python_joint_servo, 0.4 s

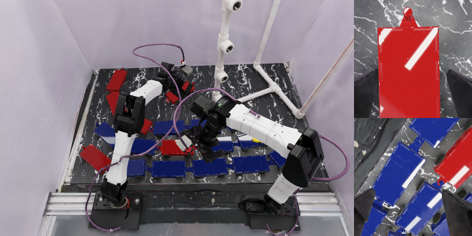R joints 50 95 84 -73 -31 -77, 160 -28 167, -33 40 -85, 78 63 -1, 91. L joints -19 141 113 -16 24 22, 566 57 39, 49 -59 -64, -77 -64 0, 92. Camera -175 15 939, 53 6 -84, 4 -100 -5
right.servo_j([0.865, 1.657, 1.464, -1.274, -0.539, -1.345])
right.gripper.move(0.091)
left.servo_j([-0.327, 2.468, 1.964, -0.272, 0.412, 0.388])
left.gripper.move(0.092)

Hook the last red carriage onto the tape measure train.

right.gripper.move(0.092)
left.servo_j([-0.323, 2.467, 1.959, -0.262, 0.406, 0.375])
